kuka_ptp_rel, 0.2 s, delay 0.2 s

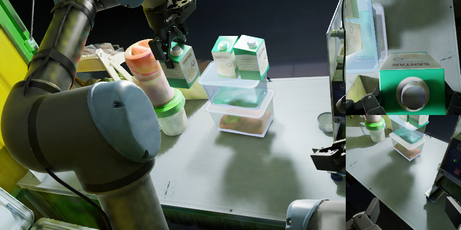R joints -83 -55 -136 -33 118 -25, 378 -168 357, 57 54 -62, 68 -73 0, 88. L joints -72 -108 -63 -98 90 115, 630 263 381, 1 0 -100, -99 14 -1, 72. Camera -100 -229 866, 62 50 -60, 39 -86 -32

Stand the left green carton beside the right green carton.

R: GRIP(87.2)
L: PTP_REL {A1 -0.98, A2 -8.60, A3 10.86, A4 -2.26, A5 0.01, A6 -1.00}
L: GRIP(31.8)
